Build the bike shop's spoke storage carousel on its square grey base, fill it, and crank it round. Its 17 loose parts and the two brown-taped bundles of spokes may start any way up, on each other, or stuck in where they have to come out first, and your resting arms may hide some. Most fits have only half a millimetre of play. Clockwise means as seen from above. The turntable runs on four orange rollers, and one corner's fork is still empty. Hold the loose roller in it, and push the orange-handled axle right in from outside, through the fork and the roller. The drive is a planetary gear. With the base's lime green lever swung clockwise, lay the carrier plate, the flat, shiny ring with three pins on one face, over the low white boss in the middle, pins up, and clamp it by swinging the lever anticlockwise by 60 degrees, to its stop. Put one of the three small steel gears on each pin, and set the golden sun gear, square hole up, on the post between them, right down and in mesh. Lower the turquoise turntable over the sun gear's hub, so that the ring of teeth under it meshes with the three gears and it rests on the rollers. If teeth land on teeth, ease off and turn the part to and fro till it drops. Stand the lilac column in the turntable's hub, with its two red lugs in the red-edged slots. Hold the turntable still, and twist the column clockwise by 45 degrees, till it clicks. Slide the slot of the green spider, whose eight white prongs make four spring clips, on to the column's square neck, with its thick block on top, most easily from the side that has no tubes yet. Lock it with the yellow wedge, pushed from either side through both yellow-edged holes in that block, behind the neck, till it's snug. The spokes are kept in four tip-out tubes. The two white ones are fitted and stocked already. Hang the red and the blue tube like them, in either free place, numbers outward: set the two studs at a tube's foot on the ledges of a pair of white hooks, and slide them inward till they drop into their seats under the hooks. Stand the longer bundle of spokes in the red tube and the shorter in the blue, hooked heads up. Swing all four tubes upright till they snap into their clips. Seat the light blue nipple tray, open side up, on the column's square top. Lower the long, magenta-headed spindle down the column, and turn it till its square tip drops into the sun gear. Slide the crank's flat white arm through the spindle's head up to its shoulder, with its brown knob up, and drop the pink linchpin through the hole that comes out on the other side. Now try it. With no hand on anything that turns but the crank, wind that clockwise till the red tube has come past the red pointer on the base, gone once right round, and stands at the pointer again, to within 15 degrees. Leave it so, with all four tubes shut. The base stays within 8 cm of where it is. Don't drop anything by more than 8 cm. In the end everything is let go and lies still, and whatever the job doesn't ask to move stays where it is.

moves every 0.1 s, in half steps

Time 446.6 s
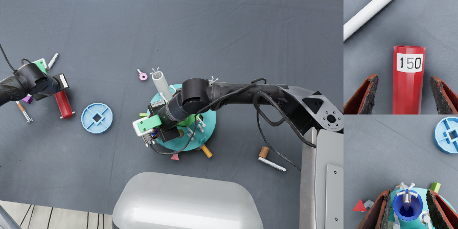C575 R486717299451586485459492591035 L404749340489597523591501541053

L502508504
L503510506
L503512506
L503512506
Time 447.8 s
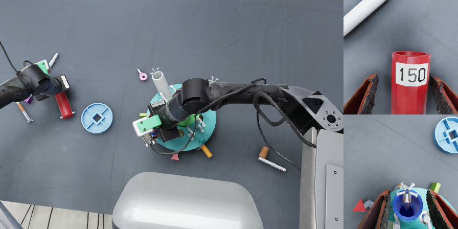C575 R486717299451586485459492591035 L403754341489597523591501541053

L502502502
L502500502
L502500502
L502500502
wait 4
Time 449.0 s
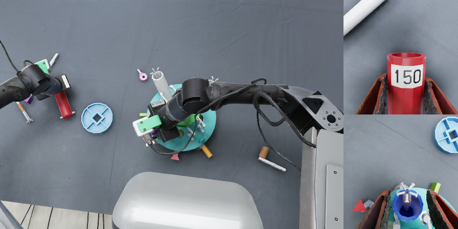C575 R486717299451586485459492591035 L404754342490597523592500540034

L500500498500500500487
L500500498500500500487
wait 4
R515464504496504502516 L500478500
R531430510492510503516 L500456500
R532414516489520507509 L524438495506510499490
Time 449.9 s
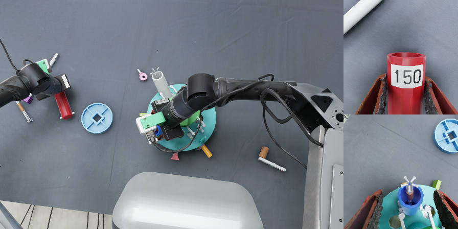C575 R489711299450585483464497593051 L405750341490597523592500539034

R524420517485528510500 L543428493514516500490
R517428510481530512500 L571428483520526502490
R515428506481532512500 L584426478524534501490
R515428508481532512500 L594426474524536501490
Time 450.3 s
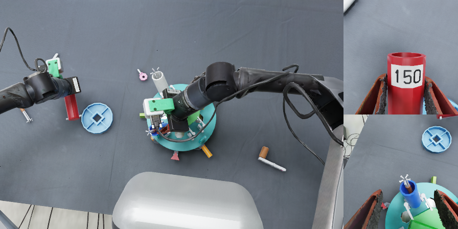C575 R492697300440578484484508598051 L419737337495593537598497521034

R517426508480530515500 L591426473524534501490
R517428508480532515500 L594426474524534501490
R517428508479532513500 L596424474524536501490
R517428506479530513500 L598424476526536501490
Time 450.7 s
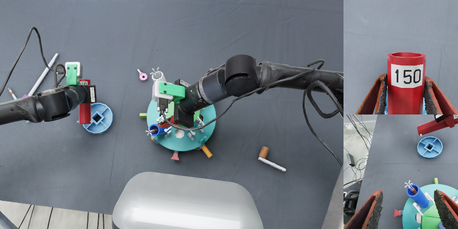C575 R494686301431571486502521598051 L435726332503587549600497500034

R515428506479532513500 L602424476526536501490
R517428506481532512500 L606426473524538501490
R517428504481530512500 L607426473524538501490
R515450504487520510500 L578446482518526500490
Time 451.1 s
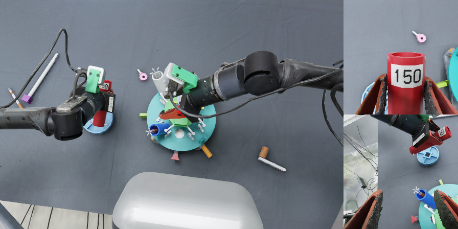C575 R497671303422563493522537590051 L455711327516577561597500474034

R510472503495510507500 L551464490512518499490
R506486499495508505500 L530476494508512501490
R506488497494508503500 L528476495508510501490
R506490499496506502500 L532476494510510499490
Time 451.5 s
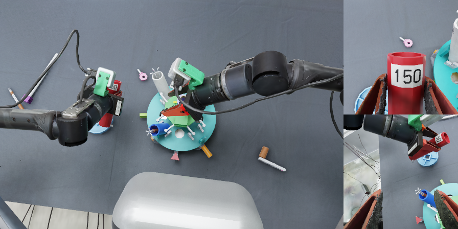C575 R499669303420560495526542587051 L460708325520575563595501468034

R506488501496506502500 L534476494510510499490
R506486501494506503500 L529476492508510501490
R504486500497506504500 L530476494508512501490
R508490501497506504500 L530476494508512499490
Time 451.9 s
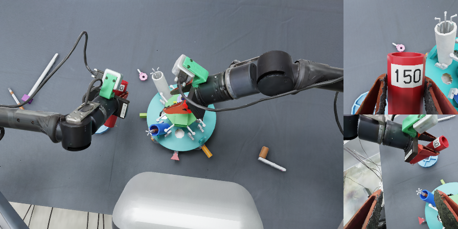C575 R500667304419559497529545585051 L466704324525572565592503462034

R512494501494508503500 L530476494508510499490
R514494502494508503500 L531476492508510501490
R512494503495508505500 L533474492508512501490
R513496505495508505500 L533474492508512499490
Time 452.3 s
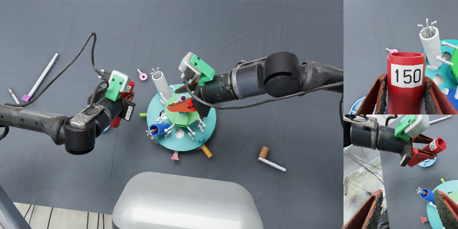C575 R503666304418557499533548581051 L471701323529569566590505456034

R514496502495508505500 L532474494508510499490
R514496502495508505500 L532476494508510501490
R514498502494508503500 L529476492508512501490
R514500502494508503500 L529476492510512499490
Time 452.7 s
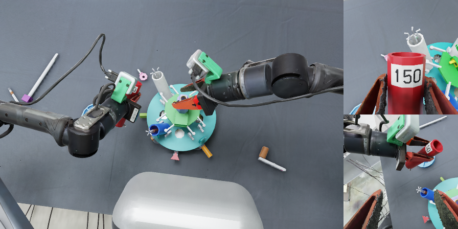C575 R505665305417555502536552578051 L475697321532567567587507451034

R512500503495506505500 L529476492510510499490
R514500502495506505500 L531478492508510499490
R514500502494508503500 L533476492508512501490
R514500502494508503500 L531474492508512501490
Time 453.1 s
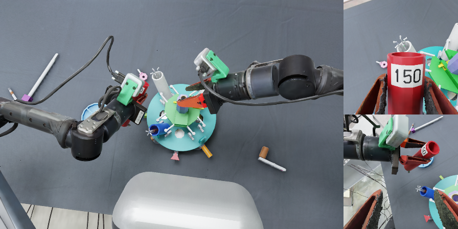C575 R508665306416554504539555574051 L480694320536564568584509446034

R514498502495508505500 L531474492508512499490
R514500502495508505500 L529474492508510499490
R514500502495506505500 L529476492508510501490
R515500504495506505500 L531476490508512501490
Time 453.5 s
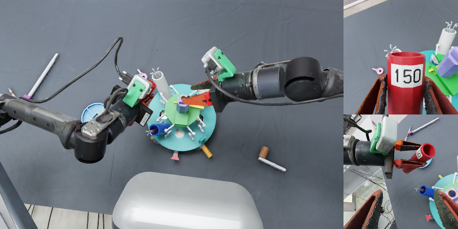C575 R510665307415552506541558571051 L484691319540562568581511442034

R514500502492508503500 L531476490510510499490
R514500502492508503500 L529476490510510499490
R514500502495508505500 L531476490508512501490
R515500504495508505500 L531474492508512501490
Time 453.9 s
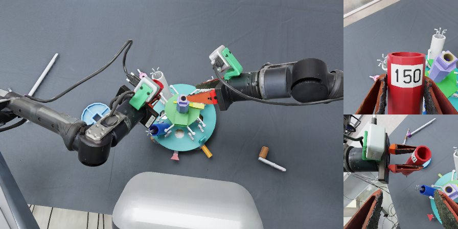C575 R513665308414551509543562566051 L489688318544558568577515438034

R516502502495508505500 L531476492508510499490
R514500502495508505500 L531478490508510499490
R514500502494508503500 L529478490508512499490
R510500503494506503500 L529476490508512501490
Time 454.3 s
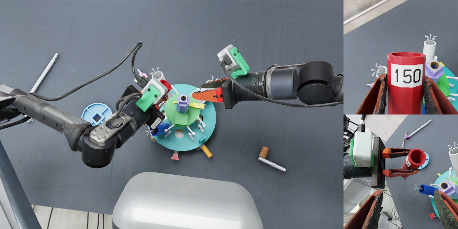C575 R517665309414549512545565561051 L495684316548556568573518434034

R504502502 L529476490508510499490
R502502500 L531476490508510499490
R500502498496502502500 L527478491508510499490
R502500500 L525478491506510501490
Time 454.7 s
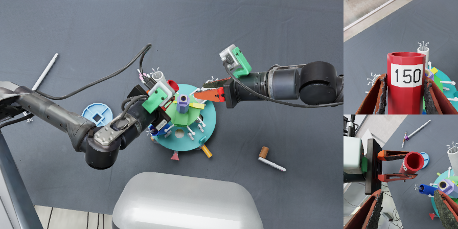C575 R517665310413549512546566560051 L499681315552553567569520431034

R502500500498504502500 L523480491506508501490
L521482493506508499490
R500500498 L519486494506508499490
R500500500 L516486496504506500490
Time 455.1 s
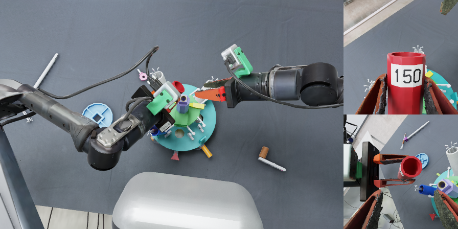C575 R518665310413548513546567559051 L502679314554552566566522428034

R500500500498502502500 L518484496504506500490
L516486496504506500490
R502502500 L514488496504504500490
L510492499
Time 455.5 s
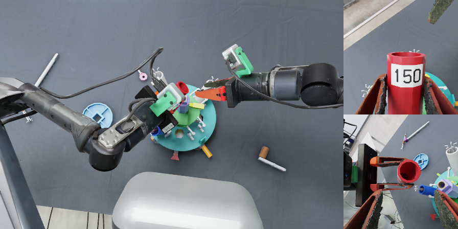C575 R518666310413548514546567558051 L504677313557550565564523427034

R498500498 L510490499504504500490
L510490499
R496502500 L508490501
R496502500 L510488501504502500490
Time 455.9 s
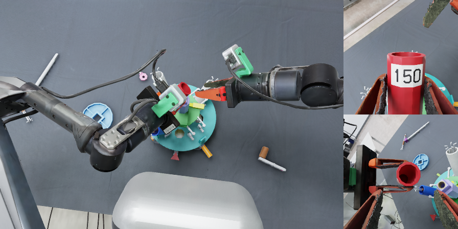C575 R518666310413548514546567558051 L505676312557550565563524426034

R496502498 L510488501504504500490
L510488501
R496502498 L510490501504502500490
R496502500 L510490501
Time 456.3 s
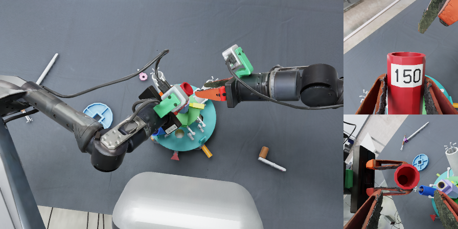C575 R518666310413548514546567557051 L507675312559549564562525425034

R496502500 L512490499504504500490
R494502501 L510488501
R494502499 L508488503
R496500498 L508490501504502500490
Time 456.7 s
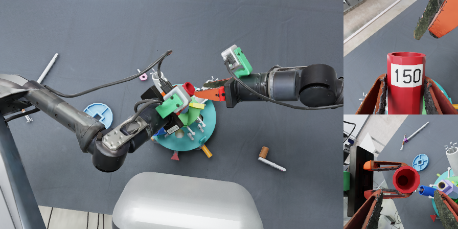C575 R517666310413548514546568557051 L508674312559548564561526425034

L506494501
L502496502
L502496502
L502496502
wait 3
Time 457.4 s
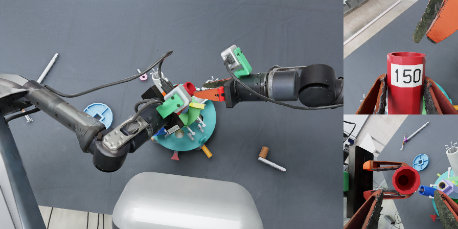C575 R517666310413548514546568557051 L508674312560548564560526425034

R492504501498502498500
R484508502
R480510500
R482510498
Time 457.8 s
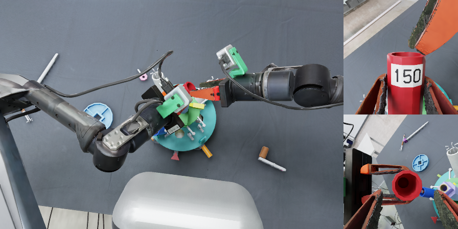C575 R515667311414548515547568556051 L508674312560548564560526425034

R484512500498502498500
R486510500
R486508498
R488508497
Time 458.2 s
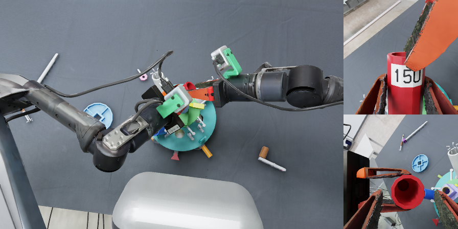C575 R512668311414549515549568555051 L508674312560548564560527425034

R492506497
R494506499
R492506499
R492506501
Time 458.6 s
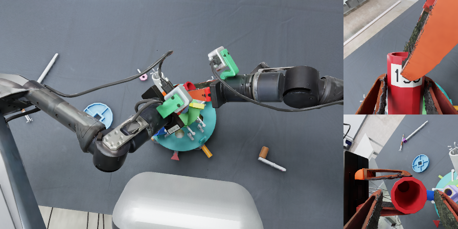C575 R511669311414549515549568555051 L508674312560548564560527425034

R492506501
R492506501
R492506501
R492506503
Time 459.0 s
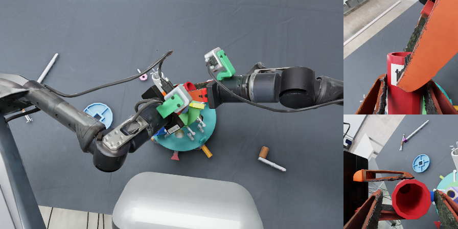C575 R509670311414549515548568555051 L508674312560548564560527425034

R492506503
R494506503
R494506503
R494506503
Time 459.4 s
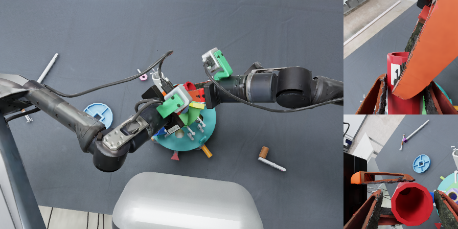C575 R508671311414549515548568555051 L508674312560548564560527425034

R494506503
R496504502
hold
hold
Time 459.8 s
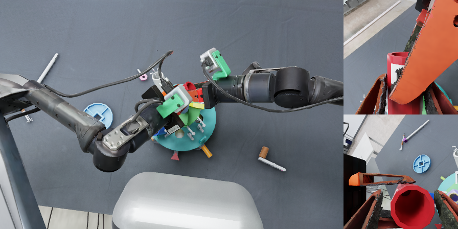C575 R507671311414549515548568556051 L508674312560548564560527425034

hold
R500502502498502500468
R500502500498502500468
R500500500500500500481
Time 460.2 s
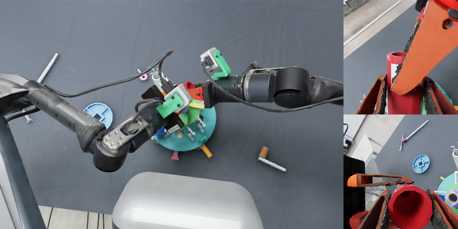C575 R508671311414549515549568555034 L508674312560548565560527425034

R500500498500500500486
R500500498500500500486
R500500500500500500486
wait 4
L500500500500500500515
L500500500500500500515
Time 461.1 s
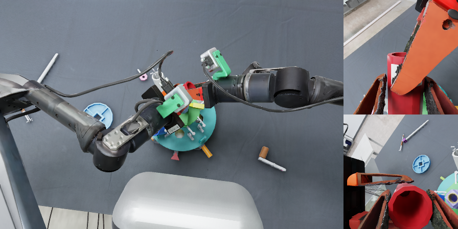C575 R508671311414549515549568555034 L508674312560547565560527425041

L500500500500500500511
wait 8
L495496493
L491492489
L486490486
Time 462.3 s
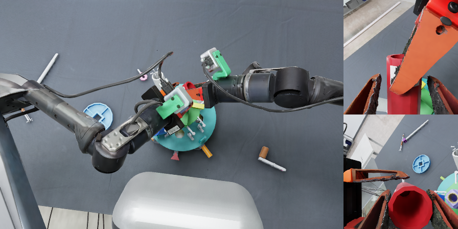C575 R508672311414549515549568555034 L508672311561547564560527424047

L486492486
L483492490
L485492492
L485494492
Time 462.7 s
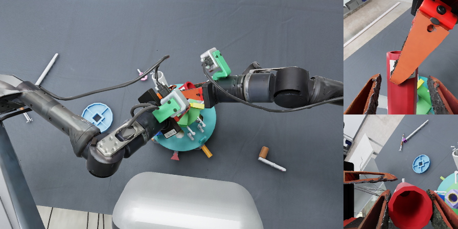C575 R508672311414549515549568555034 L507671309561547564559527424047

L487494492
L487496492
L487494494
L487496494
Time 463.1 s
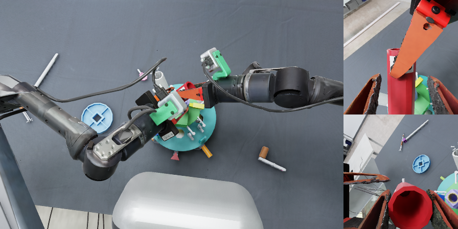C575 R508672311414549515549568555034 L506670307561547564559527424047

L487496494
L487496494
L487496494
L487494494
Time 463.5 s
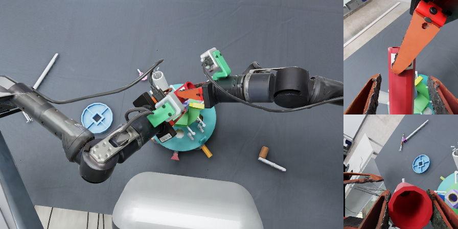C575 R508672311414549515549568555034 L504669306561547564559527424047

L487496494
L487496494
L487496494
L489498495
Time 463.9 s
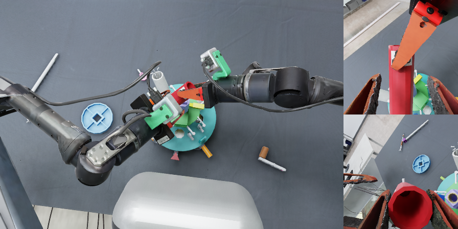C575 R508672311414549515549568555034 L503668305561547564559527424047

L492498499
L494500499
L494500501
L494502501
L494502499
L496502498
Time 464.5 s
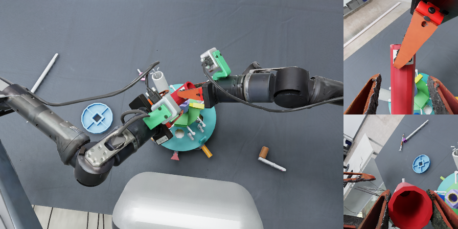C575 R508672311414549515549568555034 L503668305560547564560527424047

hold
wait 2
R503504496502496498490 L490506501498502504500
R505508493505494495490 L480514502499506508500
R509512493505494493490 L472516503499506510500
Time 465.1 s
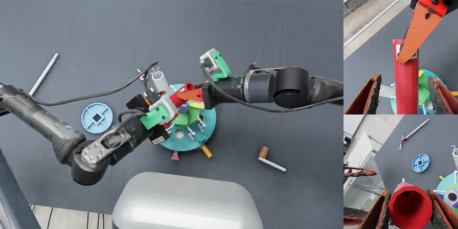C575 R508672311415550514548566558034 L500669305560549563557530423047

R511512493505494493490 L470516506499504508500
R511512491505494493490 L472516505499504508500
R509514489505494493490 L472518505499504508500
R511514491505494493490 L474518503499506508500
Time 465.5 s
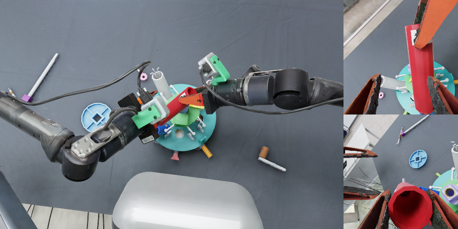C575 R509674309416553512548561563034 L495672305559553561551533421047

R513512492505494493490 L474518503499506508500
R515512492505494495490 L472518505499504508500
R513512492505492495490 L473518507499504508500
R515512492505494493490 L472518505499504508500
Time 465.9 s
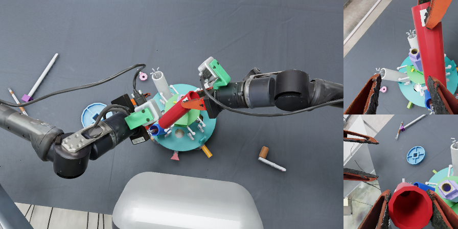C575 R510676307418556510547557568034 L490676305558557558545537419047

R513512492505494493490 L473518507499504510500
R513512490505494493490 L473518509499504510500
R513512492505494493490 L473516509499504508500
R515512492505492495490 L473516509499502506500
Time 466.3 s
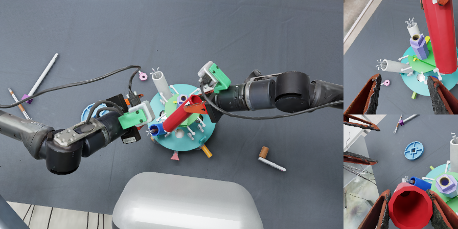C575 R512678305420559508545552573034 L485679305556561555538540417047

R515512492505492495490 L473516509499502508500
R515512490503494496490 L473518507497504508500
R513510488503494494490 L473518507497504508500
R515512488505492493490 L471518510499504508500
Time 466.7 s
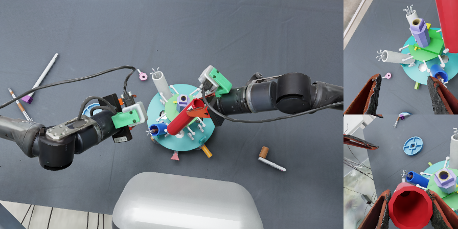C575 R513680304421561506543547577034 L480683306554565553532542415047

R513510490505492495490 L473518509499504508500
R513510490503494496490 L473516507499502508500
R515512490503494496490 L473516507499504508500
R515512488503492494490 L473516507499504508500
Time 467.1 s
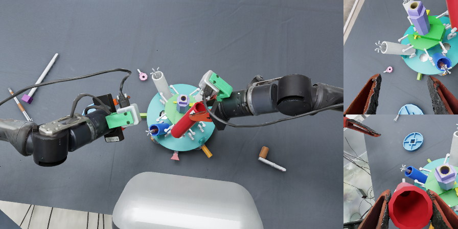C575 R515682302423564504540543581034 L475686306552569550525544414047

R515512488503492494490 L471518510499502508500
R513510490505492495490 L473518507499504508500
R513510488505492495490 L473518507499504508500
R515510488503492496490 L471518510499504508500
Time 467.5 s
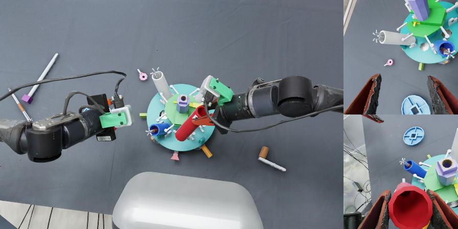C575 R517684300425566502536538585034 L470689307549573548518546413047

R515510488503492496490 L473516507499504508500
R515510490503492496490 L473516507499504508500
R515510488503492496490 L475518507499504508500
R515510488503492496490 L473518509499504508500
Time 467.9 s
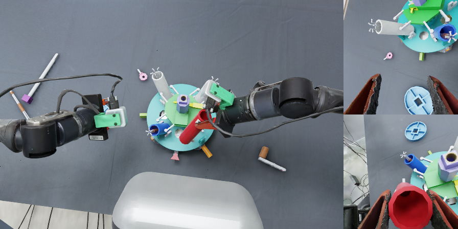C575 R518686298427568500532535588034 L465692307546576546511547412047

R515510488503490496490 L473518507499504510500
R515510488503490496490 L471518508499502508500
R515510488503492496490 L473518507499504508500
R515510488503492496490 L471518508499504508500
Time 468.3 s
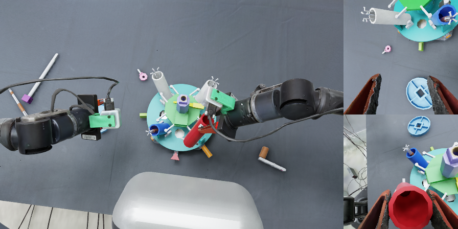C575 R520687296429570497526531592034 L460696308543579544504547412047

R515510488503492496490 L473518507499504510500
R515510488503492496490 L471518508499502510500
R514510486503490496490 L471518508499504510500
R514508486502490496490 L471520508499504510500
